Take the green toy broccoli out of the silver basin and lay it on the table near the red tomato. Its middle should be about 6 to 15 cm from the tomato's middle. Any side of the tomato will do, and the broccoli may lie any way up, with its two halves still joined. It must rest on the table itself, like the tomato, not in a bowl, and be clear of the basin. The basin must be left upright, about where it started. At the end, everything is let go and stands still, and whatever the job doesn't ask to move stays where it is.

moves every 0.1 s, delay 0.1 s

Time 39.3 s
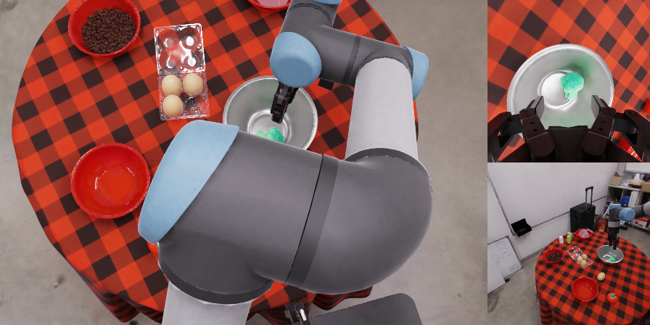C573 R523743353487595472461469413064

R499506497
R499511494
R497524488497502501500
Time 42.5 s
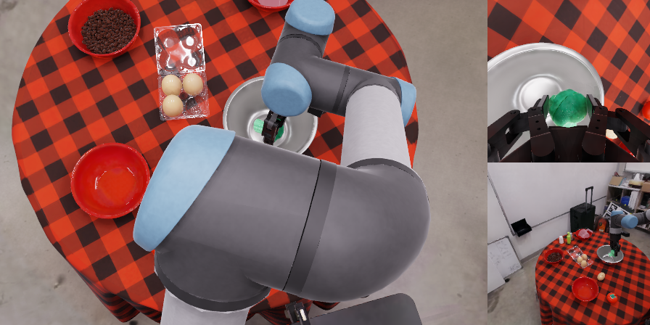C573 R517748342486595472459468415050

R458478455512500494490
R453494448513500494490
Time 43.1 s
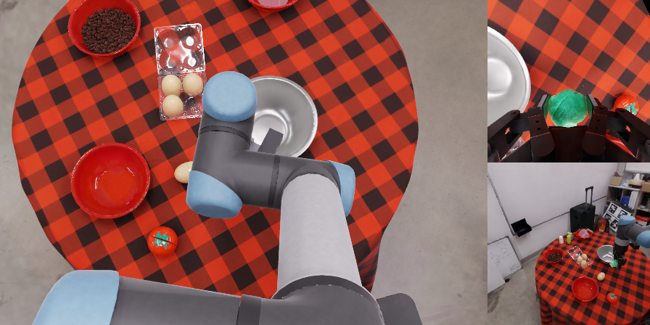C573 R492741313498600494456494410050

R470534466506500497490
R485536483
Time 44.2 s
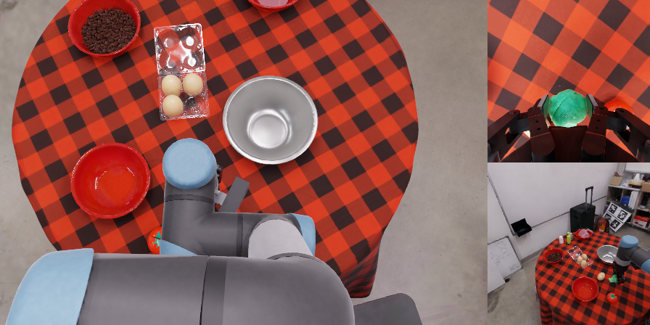C573 R484757305500600500456500410050

R500527499
R501520499
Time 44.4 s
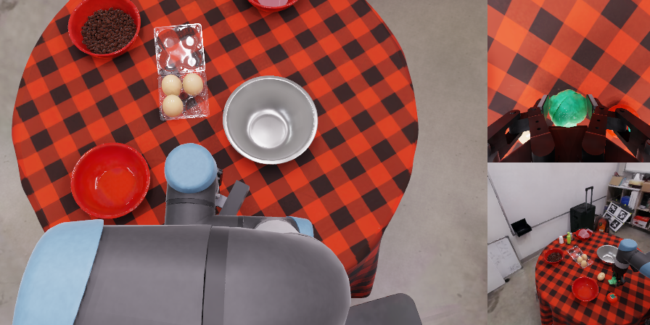C573 R484761304500600500456500410050

R501513500
R501511500
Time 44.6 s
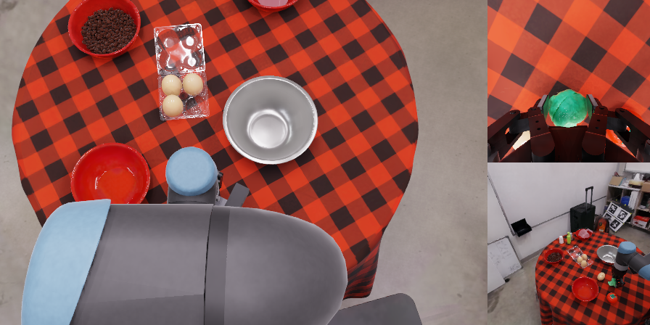C573 R484765304500600500456500410050

R501506500
R501503501
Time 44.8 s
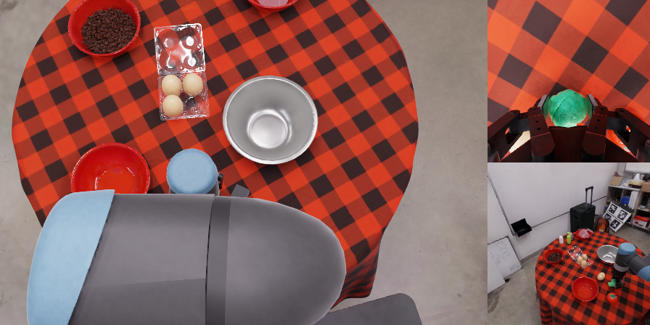C573 R484766304500600500456500410050

hold
hold
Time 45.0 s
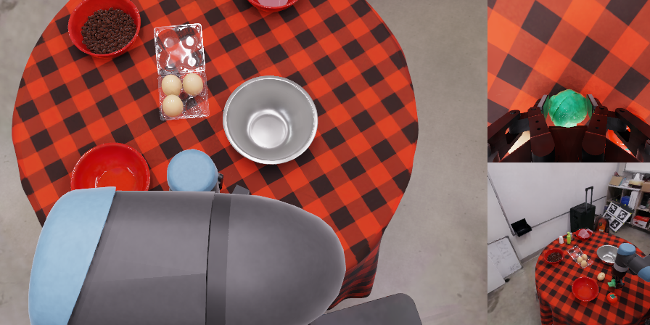C573 R484766304500600500456500410050

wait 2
R500500500500500500523
R500500500500500500523
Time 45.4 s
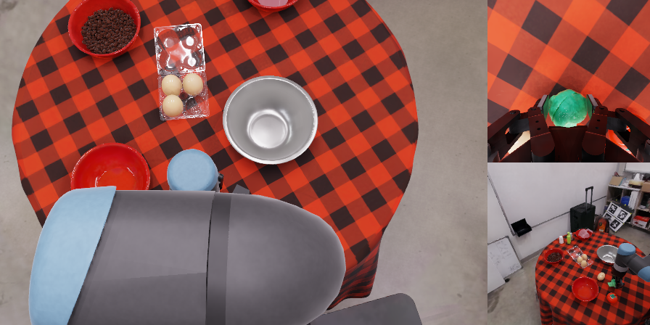C573 R484766304500600500456500410050

R500500500500500500523
R500500500500500500515
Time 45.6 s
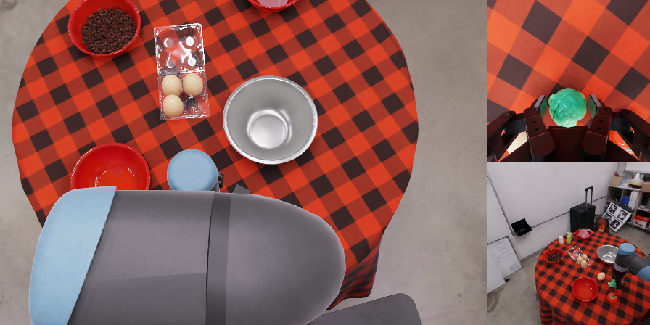C573 R484766304500600500456500410064

R500493500
R500487500
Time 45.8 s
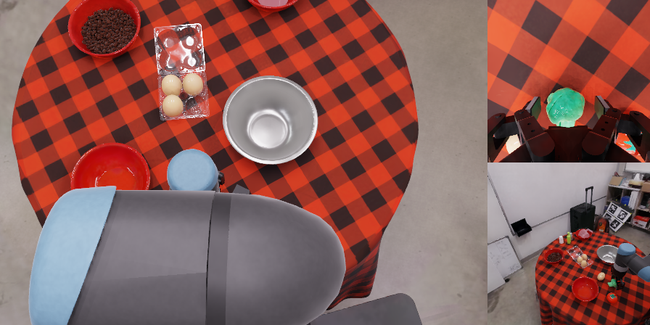C573 R484766304500600499456500410072

R500468501
R500455500
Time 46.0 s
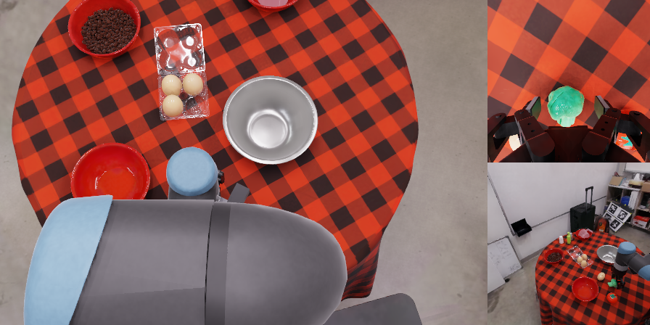C573 R484762304500600499456499410072

R500440500
R500435500
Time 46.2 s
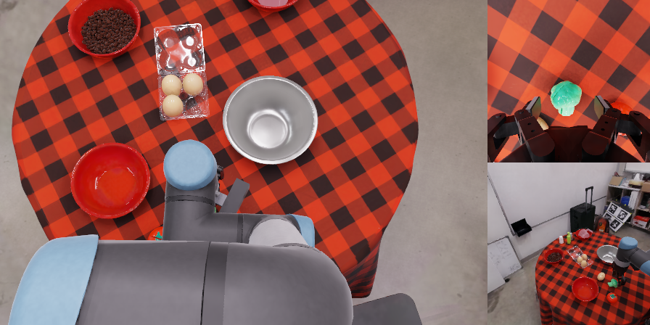C573 R484755304500600499456499410072

R500436501
R500441501
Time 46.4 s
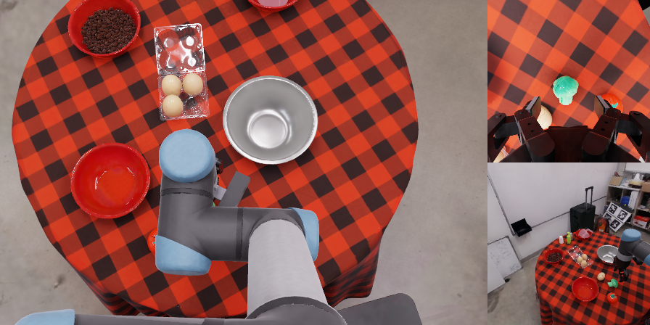C573 R484743304500600499456499410072

R500458501
R500470501
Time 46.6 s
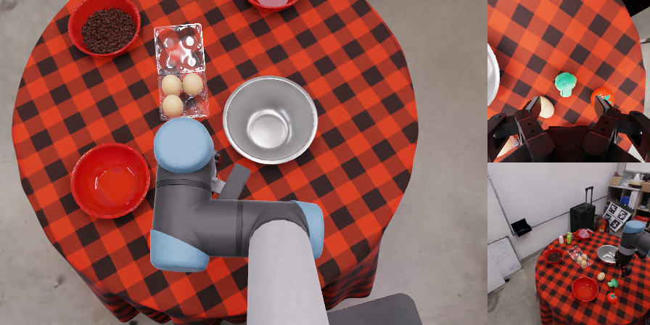C573 R484733304500600499456499410072

R500486501
R500493501
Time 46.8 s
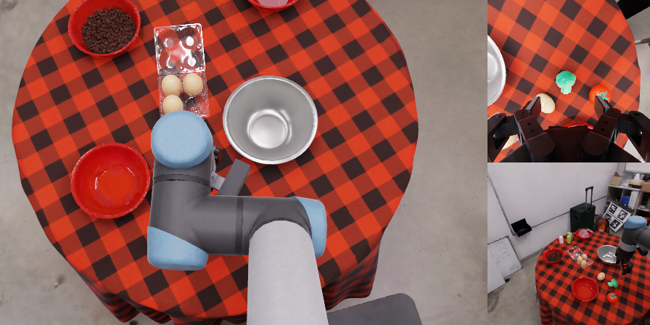C573 R484728304500600499456499410072

hold
hold
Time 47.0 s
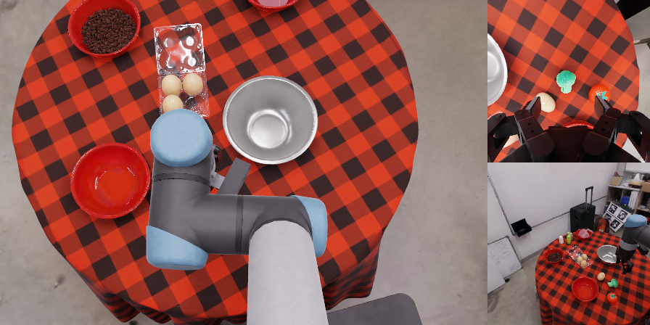C573 R484728304500600499456499410072

hold
hold
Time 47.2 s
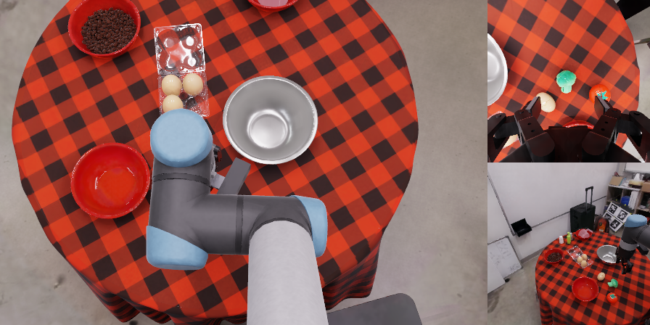C573 R484728304500600499456499410072

hold
hold
